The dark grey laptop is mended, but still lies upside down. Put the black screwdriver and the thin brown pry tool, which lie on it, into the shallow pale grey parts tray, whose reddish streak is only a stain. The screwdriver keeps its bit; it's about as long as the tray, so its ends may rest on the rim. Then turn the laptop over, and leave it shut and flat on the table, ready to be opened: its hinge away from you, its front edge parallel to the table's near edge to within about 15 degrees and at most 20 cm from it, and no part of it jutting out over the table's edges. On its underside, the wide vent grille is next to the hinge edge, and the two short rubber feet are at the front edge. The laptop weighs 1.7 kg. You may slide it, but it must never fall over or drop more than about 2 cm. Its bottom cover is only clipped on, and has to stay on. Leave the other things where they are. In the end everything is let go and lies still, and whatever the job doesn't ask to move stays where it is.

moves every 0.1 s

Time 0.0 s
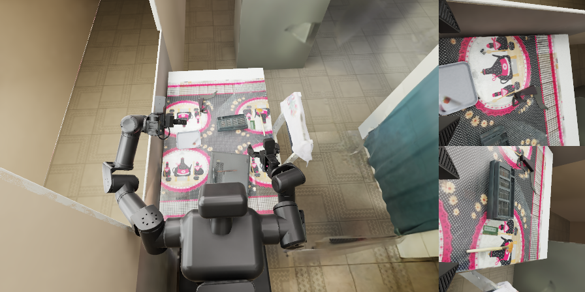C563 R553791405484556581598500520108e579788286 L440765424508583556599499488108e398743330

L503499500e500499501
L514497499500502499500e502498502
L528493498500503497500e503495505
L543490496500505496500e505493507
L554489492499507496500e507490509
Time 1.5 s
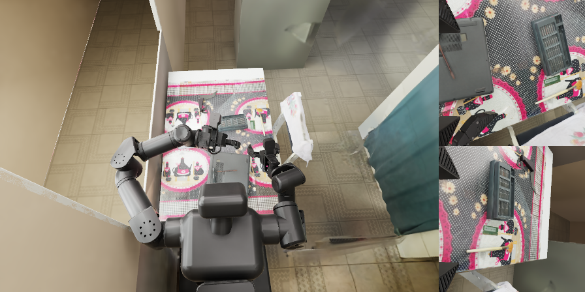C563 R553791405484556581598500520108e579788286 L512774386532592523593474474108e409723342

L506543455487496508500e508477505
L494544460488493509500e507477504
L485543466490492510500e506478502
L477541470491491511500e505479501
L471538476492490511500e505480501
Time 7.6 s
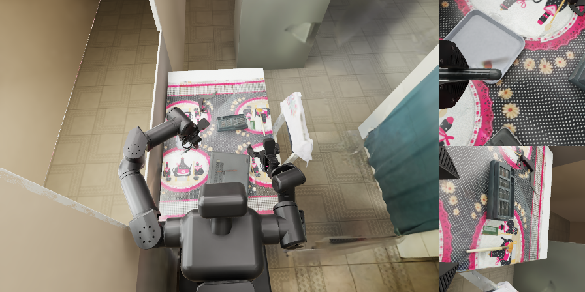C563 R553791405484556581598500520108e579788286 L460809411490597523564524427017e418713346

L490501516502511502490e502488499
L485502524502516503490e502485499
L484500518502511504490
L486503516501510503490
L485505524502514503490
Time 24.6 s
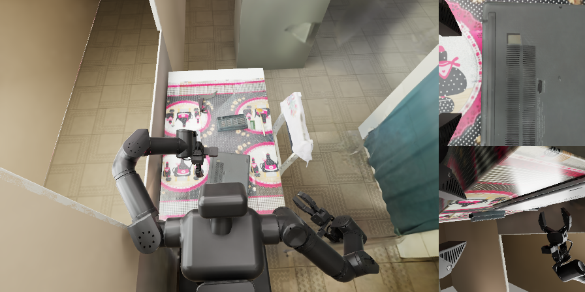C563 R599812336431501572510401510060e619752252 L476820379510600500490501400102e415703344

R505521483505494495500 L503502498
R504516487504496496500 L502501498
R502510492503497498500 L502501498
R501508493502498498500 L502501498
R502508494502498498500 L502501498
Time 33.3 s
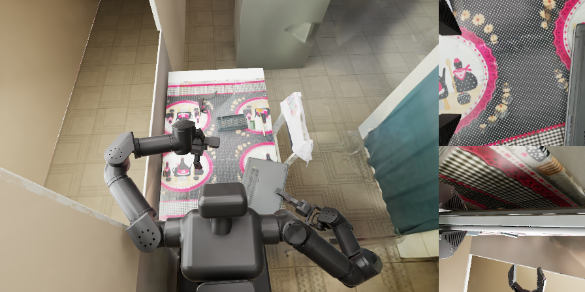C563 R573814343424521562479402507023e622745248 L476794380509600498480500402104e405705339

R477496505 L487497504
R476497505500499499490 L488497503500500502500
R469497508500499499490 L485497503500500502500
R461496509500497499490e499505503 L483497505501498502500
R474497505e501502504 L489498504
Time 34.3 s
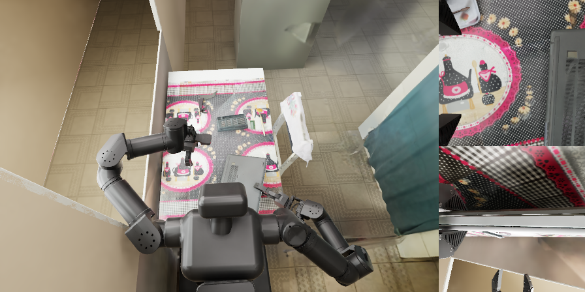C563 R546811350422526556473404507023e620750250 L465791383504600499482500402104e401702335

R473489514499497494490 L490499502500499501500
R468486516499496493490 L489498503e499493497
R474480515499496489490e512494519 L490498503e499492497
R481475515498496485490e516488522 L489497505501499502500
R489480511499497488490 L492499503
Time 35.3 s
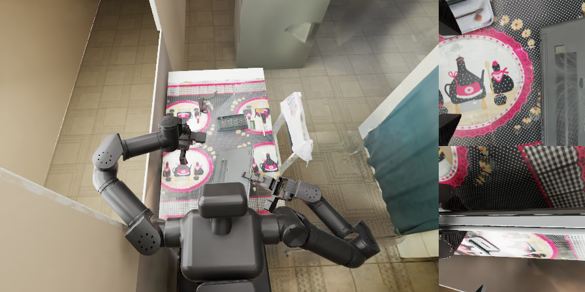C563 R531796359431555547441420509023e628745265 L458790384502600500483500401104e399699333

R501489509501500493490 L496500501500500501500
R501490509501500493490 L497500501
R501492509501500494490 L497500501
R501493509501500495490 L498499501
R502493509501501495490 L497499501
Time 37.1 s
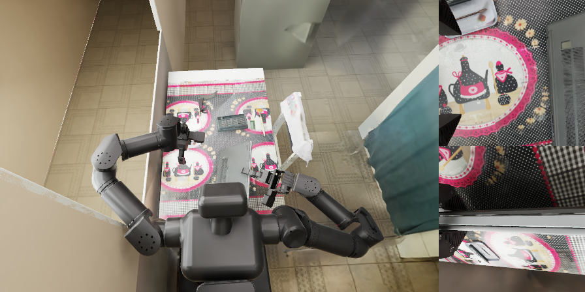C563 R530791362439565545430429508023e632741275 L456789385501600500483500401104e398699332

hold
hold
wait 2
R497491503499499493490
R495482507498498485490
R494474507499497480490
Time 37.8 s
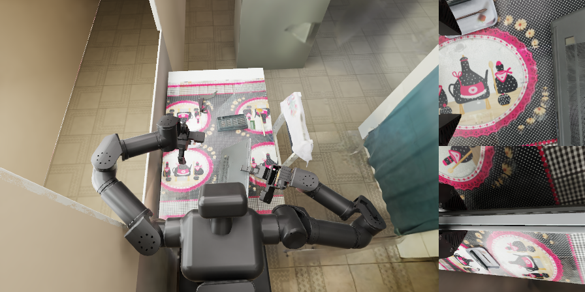C563 R530787365448574544422439510023e633731286 L456789385501600500483500401104e398699332

R492470505499496480490
R492471503500494480490
R492472502501493479490
R494478502501494479490
R493482503502494480490
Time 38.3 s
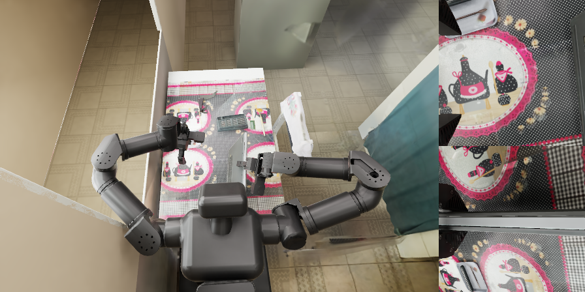C563 R527775364475589537405471506023e622687314 L456789385501600500483500401104e398699332

R494489501502495480490
R494492501502495480490
R495495501502495480490
R495496501502495480490
R495498500502494480490
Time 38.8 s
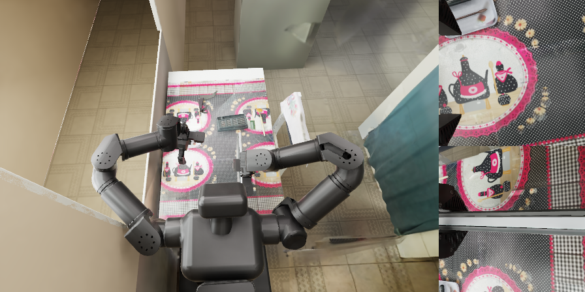C563 R525773362505593537400506498023e598668327 L456789385501600500483500401104e398699332

R495500500502493480490
R495503500502492481490
R495504500503491481490
R495505502503487484490e459494509
R496505505503484487490
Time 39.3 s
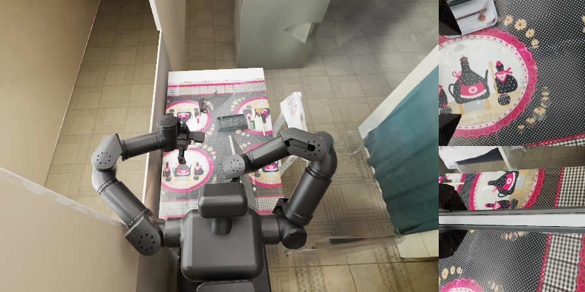C563 R522776360524587543408535481023e575662334 L456789385501600500483500401104e398699332

R498503509503482491490
R499502511503482492490
R501501512503482493490
R502500514504481494490e507507505
R502499515504481495490e512508505
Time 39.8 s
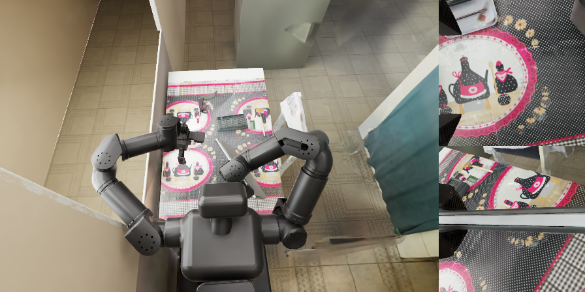C563 R520778364514583554424544452023e572662334 L456789385501600500483500401104e398699332

R502500513503482496490
R502501512503482496490
R503499515505482496490
R502498516505481497490
R502497517504481498490
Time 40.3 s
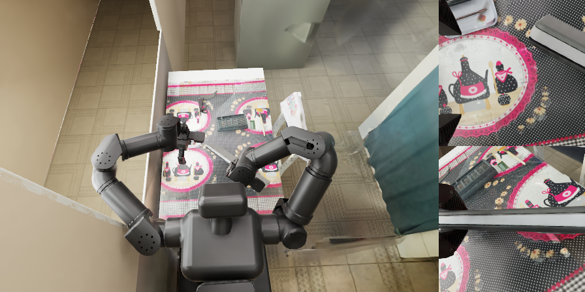C563 R518780367496582558448548429023e578663334 L456789385501600500483500401104e398699332

R503497517504482498490
R503496518505482498490
R502496518505482499490
R502495519505482499490
R502495520505482499490
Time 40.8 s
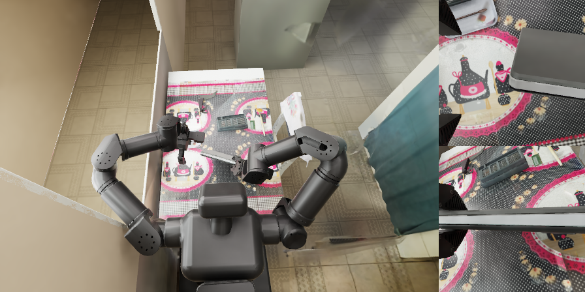C563 R517781371477581554476549416023e587666332 L456789385501600500483500401104e398699332

R501495520505482500490
R501494520504482500490
R501494520504482500490
R502504508512490500490
R503514496519497501490
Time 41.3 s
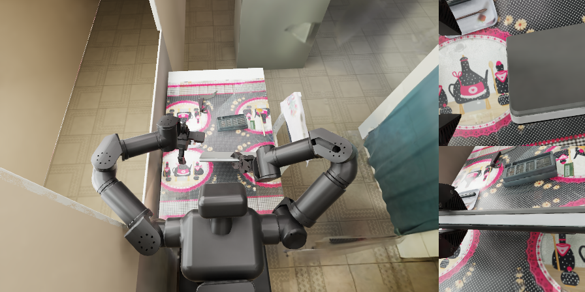C563 R517782375462575554499558419023e596671332 L456789385501600500483500401104e398699332

R502517488513498500490
R501522484510499499490
R501522490517500500490
R500519493514499500490
R499524484513498500490
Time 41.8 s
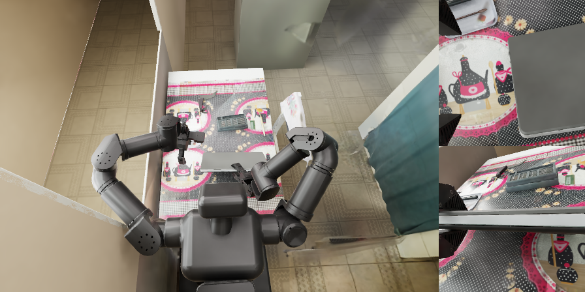C563 R517792367462564567501572431023e588681344 L456789385501600500483500401104e398699332

R500525483519499500490
R501533480513499499524
R499535483507499500524
R501536487501498500540
R503536489498498500527
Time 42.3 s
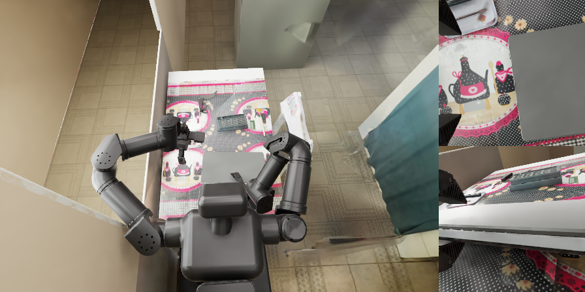C563 R517808360459551576500583444055e574709356 L456789385501600500483500401104e398699332

R504527492498499500516e511531499
R504520492499499500505e514527498
R504516493
R503515493
R505510491
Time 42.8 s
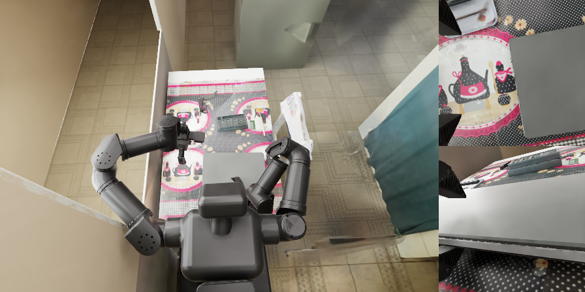C563 R517817355459553574500581442066e577720355 L456789385501600500483500401104e398699332

R507505489e511516496
R509501487e514515495
R510499486
R510495485500499500500
R512491483499499499500
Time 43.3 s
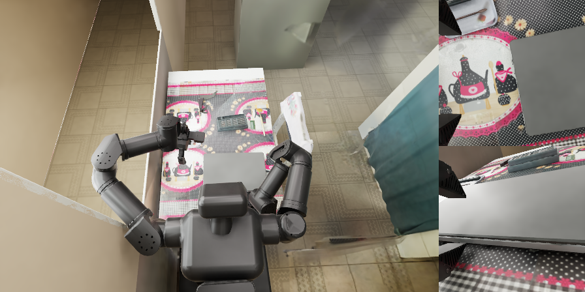C563 R521817348458553574499581441066e581723353 L456789385501600500483500401104e398699332

R510474491497499499500
R509462496494499498500e526458494
R504456513e527450491
R500459523
R500476518503500500500
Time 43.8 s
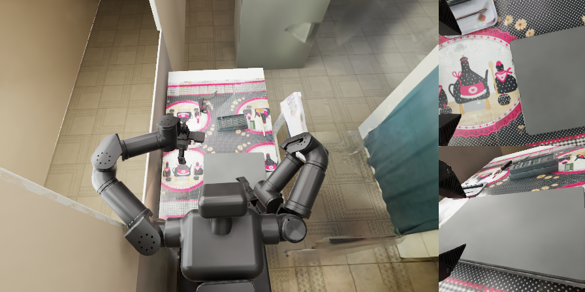C563 R522801350458558569501577436066e590706351 L456789385501600500483500401104e398699332

R502491509
R504500502
R504501501
R504502500
R504502500
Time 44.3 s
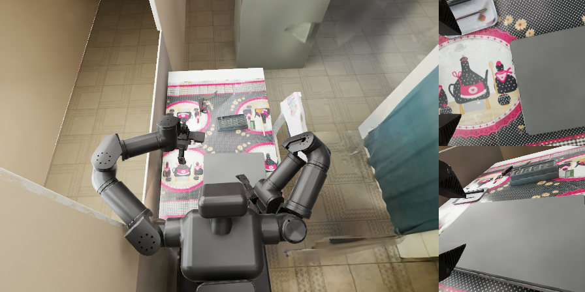C563 R522799352458557570500578437066e591704350 L456789385501600500483500401104e398699332

R503502500
hold
hold
hold
hold
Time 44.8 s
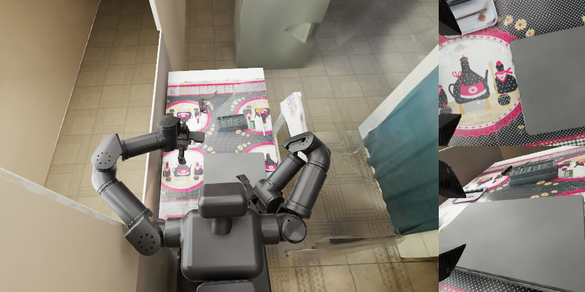C563 R523799352458557570501578437066e591704350 L456789385501600500483500401104e398699332

hold
hold
hold
hold
hold
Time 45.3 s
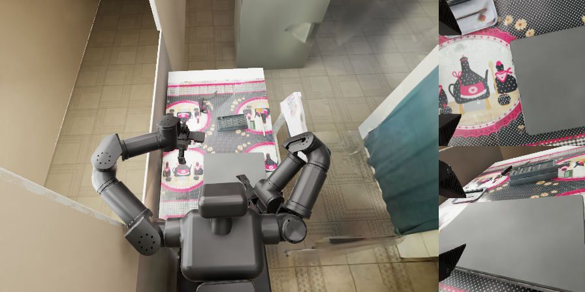C563 R523799352458557570501578437066e591704350 L456789385501600500483500401104e398699332

hold
hold
hold
hold
hold
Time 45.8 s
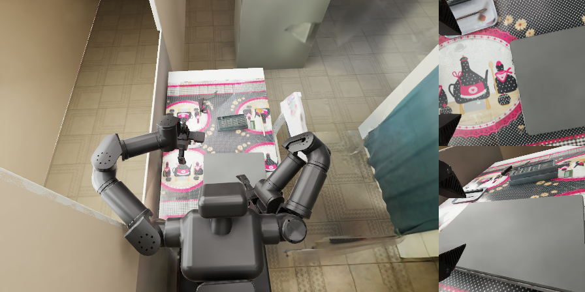C563 R523799352458557570501578437066e591704350 L456789385501600500483500401104e398699332

done
